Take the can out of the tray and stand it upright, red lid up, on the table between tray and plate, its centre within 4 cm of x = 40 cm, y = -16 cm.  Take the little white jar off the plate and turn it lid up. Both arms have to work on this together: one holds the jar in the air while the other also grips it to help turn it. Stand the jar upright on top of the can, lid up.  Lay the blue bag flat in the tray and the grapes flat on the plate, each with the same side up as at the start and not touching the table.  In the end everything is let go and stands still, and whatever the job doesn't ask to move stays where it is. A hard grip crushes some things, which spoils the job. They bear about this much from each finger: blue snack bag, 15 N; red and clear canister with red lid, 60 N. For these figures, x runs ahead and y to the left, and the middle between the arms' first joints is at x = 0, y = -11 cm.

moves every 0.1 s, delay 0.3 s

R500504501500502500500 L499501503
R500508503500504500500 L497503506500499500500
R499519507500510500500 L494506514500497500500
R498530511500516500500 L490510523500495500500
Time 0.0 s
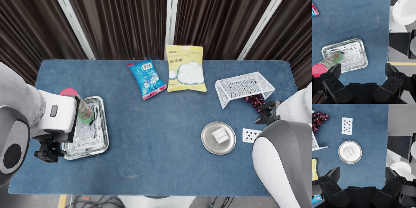C568 R560641280499600501494501400085e552557162 L433640286501600502496502400085e428558166

R497542514499521500500 L486515531499493500500
R497550515499525500500 L483519538498491500500
R498540511498519500500 L486516531497493501500
R498541512498520501500 L485517533497492501500
R498542514499522501500 L484517535497492501500
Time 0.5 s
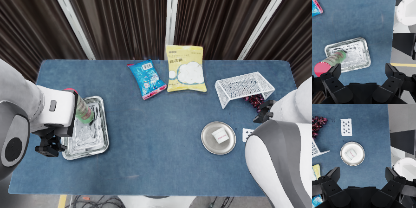C568 R559649284500600502477502403085e552555166 L430641292501600504500504400085e428556171

R499534511500518501500 L486513528498493501500
R498539511499519500500 L485515531498493501500
R497542513499522500500 L484517534498492501500
R498534510500518500500 L486514528498494501500
R497539511499519501500 L485516531498493501500
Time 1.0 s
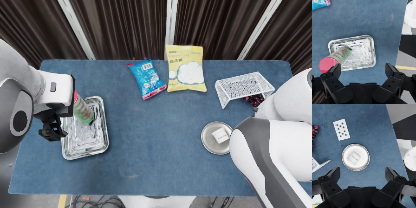C568 R559661288500600501455501410085e550552178 L427646301501600502507502400085e429552184

R498543512499522501500 L483517534498492502500
R498535510499518501500 L486514528499493502500
R498540509499519501500 L484516531498493502500
R498544510499522501500 L483518534498492502500
R498548509500525500500 L482522535498492502500
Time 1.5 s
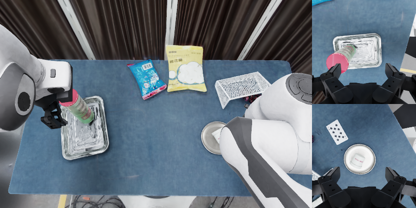C568 R558672292500600502437501422085e550550189 L423649310501600502514501401085e429550194

R498548506499524500500 L482524534498492502500
R498543504499520500500 L484524529498493502500
R500537502499516500500 L487522525498494502500
R501531502499514500500 L489520521499495502500
R502526501500512500500 L490517517499495502500
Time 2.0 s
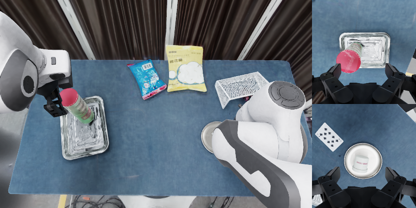C568 R557687295500600501418500443085e552550204 L419655320501600501523500403085e428549207

R501522501500510499500 L490515514499496502500
R501519501500508499500 L491513512499496502500
R500515501500506499500 L491511510500497502500
R500514501500505499500 L492510510500497502500
R501514501500505499500 L492511509500497502500
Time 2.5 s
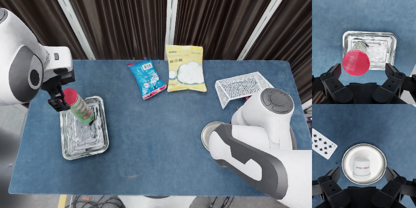C568 R557695295499600501411500455085e553551213 L418660324501600500526500404085e428550214

R501515501500506500500 L492511510499497501500
R501513501500505500500 L492511509499497501500
R501511501500504500500 L493509508
R501508501 L494507507
R500506501 L495506506
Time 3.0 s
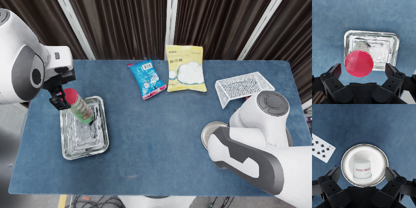C568 R557698296500600501408500460085e554552216 L417662326501600500528500404085e427550217

R500505501 L495505505
R500505501 L496505504
R500505501 L497504503
R501504500 L498502502
R501503500
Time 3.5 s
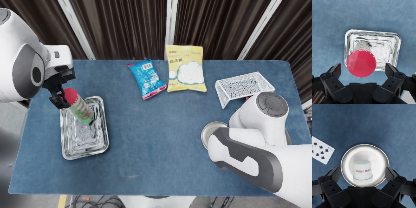C568 R557700296499600501407500462085e555552218 L416663327501600500530499405085e427551219

hold
hold
hold
hold
hold
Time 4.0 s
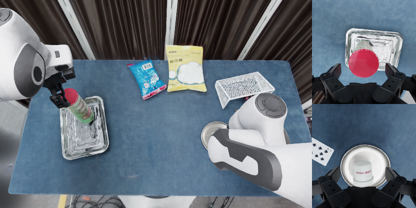C568 R557701295500600501407500463085e555552219 L415664328500600499530499405085e427551220

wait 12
R500503500499499500487 L500503498
R500506500499499500487 L499507498
R501516501499498500491 L498517498
R501525501500497500500 L498526498
R502532503500497500500 L497532500
R503537503500497500500 L497536501
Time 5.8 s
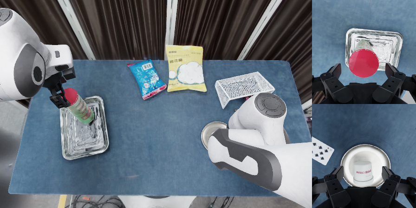C568 R557701296500600501408500462072e555553220 L415664328500600499530499405085e427551220

R503533504 L498531503
R501527505 L498525503
R500517506 L498516504501501500460
R499510506 L499510504501501500460
R498505505 L499507504501501500460
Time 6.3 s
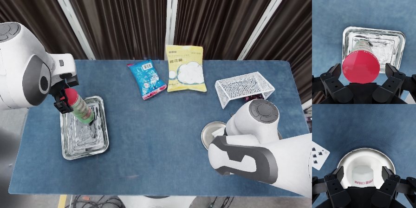C568 R558710295501600500409501458072e558556229 L415673327500600499531499405085e427552223

R498503504 L499506503500501500460
R499502503501500500460 L499507503500501500460
R499502503501500500460 L499507503500501500460
R499503502500500500460 L499507503500501500460
R499502502500500500460 L499506503
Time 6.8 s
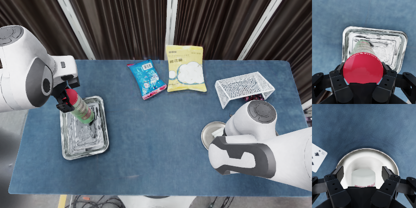C568 R558713296500600500409500458070e559558233 L415674327500600499531499405064e427552224

R499502501500500500460 L499506503
R500501501500500500460 L499506503
R500501500500500501460 L499506503
R500501500500500501460 L499506503
L499506503
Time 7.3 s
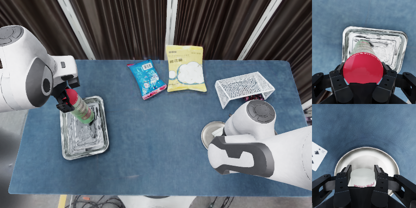C568 R558714296500600501409501458042e559558233 L415674327500600499531499405064e427552225

L499506503
L499506503
L499506503
L499505503
L499503503
L500495503
L500487503
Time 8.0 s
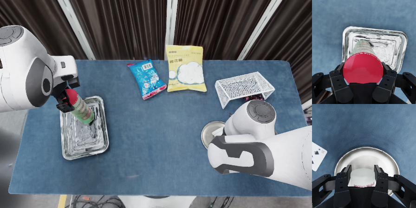C568 R558714296500600501409500459042e559558233 L415674327500600499531499405064e427552225

L507477501
R500500499 L514468499
R500495499 L527466494
R501490499 L538466488
R502481499 L546472484
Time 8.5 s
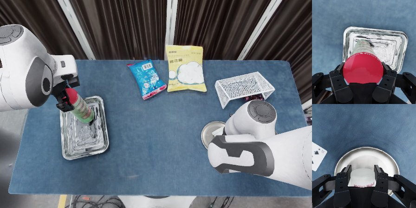C568 R558714296500600501409500458042e559558233 L415674328500600500531500405064e427552224

R503472499 L550478480
R503472498 L537484480
R503465497500499501490 L536488478
R503460496500498503490 L536490478
R503464494500498503490 L529490481
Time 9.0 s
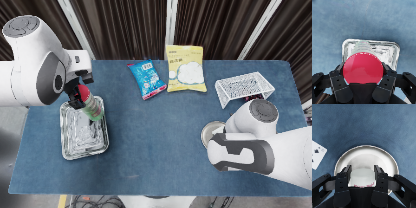C568 R558712297498600501409499458042e559557232 L429667327500600500528501404064e429551219

R501462494500497508490 L535490480
R498460494501496513490 L539490479
R497466493501496511490 L532490482
R495463496502495515490 L536490481
R491461496502494518490 L539490480
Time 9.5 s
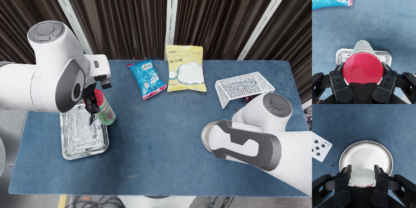C568 R557704298491600502410493458042e557554224 L441667322499600500528500404064e431550216

R491466497502495516490 L532490483
R492463499503495518490 L536490481
R490461499503494521490 L540490481
R491466498503495517490 L532490483500497498490
R491463499503495519490 L537490482500498498490
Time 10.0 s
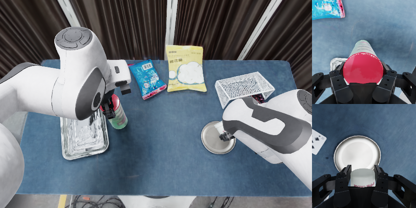C568 R556695299472596504415477453042e556552217 L453667318498600500528500404064e433550214

R488461498503494521490 L540490481500497498490
R488465498503495518490 L532490483500497498490
R489463499504495519490 L536491482500497498490
R487460499504494522490 L539491482500497498490
R488465498503495518490 L532491485500497498490
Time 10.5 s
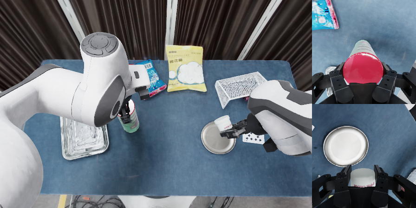C568 R553686300448585505426458448042e557551215 L467668314498600500528500404064e435550213

R490463499503495520490 L537491484500498498490
R488461499503494522490 L540491484500498498490
R489467499503494519490 L533491488500497498490
R490466500503494520490 L538493488500497498490
R488464500503494523490 L542494488500497497490
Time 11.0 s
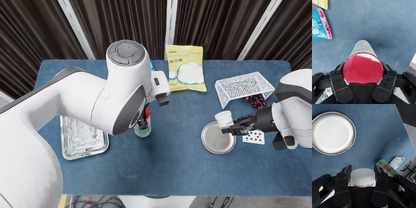C568 R550678300432573506437446443042e559551215 L478668309498600500528501404064e436550212

R489469500502495519490 L535494492499497497490
R490467500503494521490 L539500491499498498490
R490464500503493523490 L540505492499497498490
R491468499503494519490 L533505494499497498490
R492466500503494520490 L531509495499498498490
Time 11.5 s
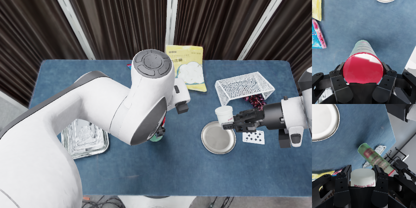C568 R547669301417555505454436438042e563552218 L490668304498600501528501404064e438550212

R491464499503494521490 L527511497
R491466498502494519490 L521509499
R493468498502494518490 L516507500
R494470497502495517490 L512505501
R494471497502495516490 L509502502
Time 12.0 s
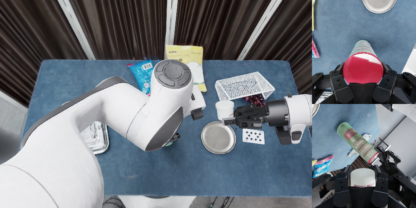C568 R544660303405532503474430434042e568555224 L501673301500600500528500404064e440551216

R495473496502495514490 L508501503
R496476495501495511490 L507500502
R496476495501495510490 L507502502
R496475495501496510490 L506503502
R496474495502496510490 L506505502
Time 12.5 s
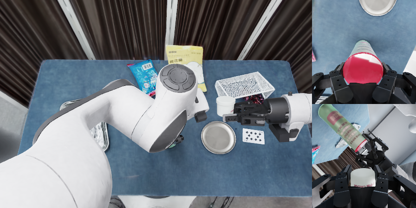C568 R542654304401517501487428431042e571557228 L502675300500600500528500404064e441552218

R496476494502496510490 L506506502
R497479494501496508490 L506506502
R498482493500496506490 L506505502
R498483493500496504490 L506505503
R498483493500496503490 L506505503
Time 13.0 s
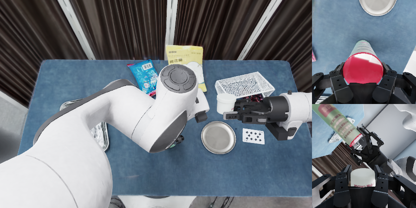C568 R541651304400509500494429430042e572559231 L502675300500600500528500404064e441552218

R498483493500497503490 L506505503
R499486493500497502490 L506505502
R500490494 L506505502
R500494495 L506505502
R500497496 L506505502
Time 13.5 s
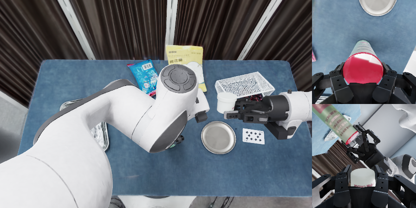C568 R541649304400505497499429429042e573559231 L502675300500600500528500404064e441552218

R500499496 L506505502
R500500496 L506505502
R499501497 L506505502
R499501498 L506505502
R498501499 L506505502
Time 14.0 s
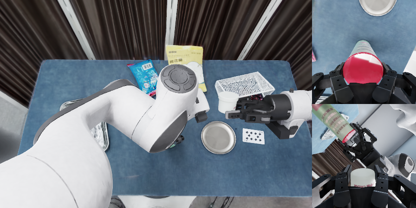C568 R541647303400505496499430429042e572559231 L502675300500600500529500404064e441552218

R498501499 L506505502
R498501499 L506505502
L506505502
L506505502
L506505502
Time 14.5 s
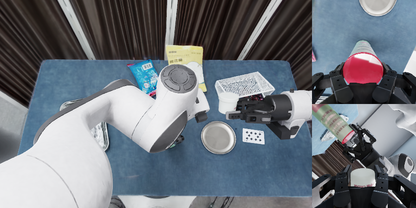C568 R541647302400505496499429430042e572559230 L502675300500600500529500404064e441552218

L506505502
L506505502
L506505502
L506505502
L506505502
L506505502499498500521
L505505502499498500521
L505505502499498500521
L505504502499498500513
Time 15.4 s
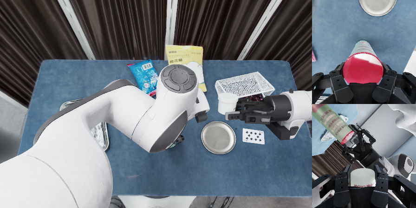C568 R541647302400505496500429430042e572559230 L502675300500600500528500404064e441552219

L504500502
L503497502
L501496502
L499496500
L497498499
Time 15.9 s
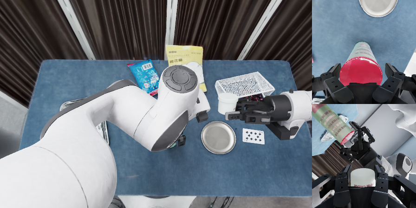C568 R541647302400505496500429430042e572559230 L504677301500600499530499405084e442552221

L497499498
L497499498
L497499497
L498499498
L498498498
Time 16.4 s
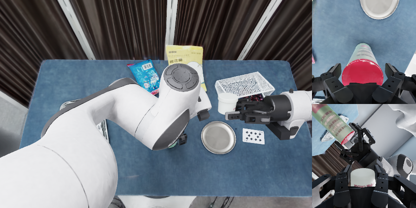C568 R541647302400505496499429430042e572559230 L504677301501600500531499405084e442553221

L499492499
L499486499
L500474500500500499500
L500465499500500496500
L501460499499498490500
